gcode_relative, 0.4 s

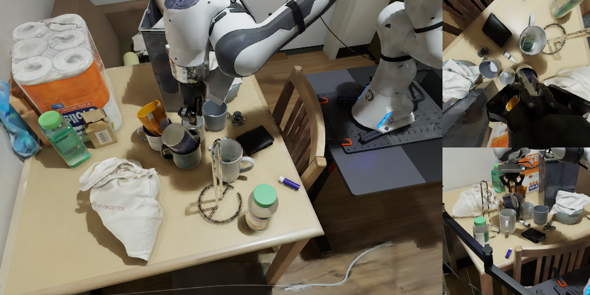R 663 72 207, 0 -6 -100, 53 85 -5, 32. Camera 692 619 802, -11 -58 -81, -98 19 -1

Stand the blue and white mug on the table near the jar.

G91 G1 X36.0 Y23.0 Z-20.3 A-2.3 B2.7 C17.4 S31.9
